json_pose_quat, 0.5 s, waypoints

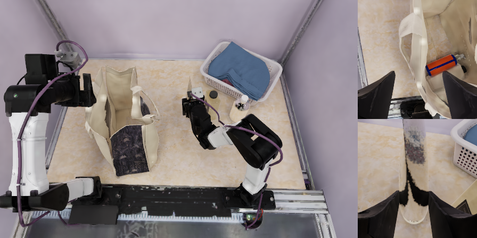R 402 -69 121, 97 21 -14, 21 -98 1, 43. L 261 297 342, 67 -9 -74, -9 -99 5, 72. Camera -159 -41 965, 48 2 -88, 2 -100 -1
{"right": {"position": [0.402, -0.069, 0.121], "rotation": [0.067, -0.751, -0.085, -0.652], "gripper": 0.043}, "left": {"position": [0.261, 0.297, 0.342], "rotation": [0.038, 0.932, -0.035, 0.359], "gripper": 0.072}}

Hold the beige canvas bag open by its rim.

{"right": {"position": [0.402, -0.069, 0.122], "rotation": [0.067, -0.751, -0.084, -0.651], "gripper": 0.001}, "left": {"position": [0.255, 0.306, 0.288], "rotation": [0.037, 0.949, 0.002, 0.314], "gripper": 0.065}}
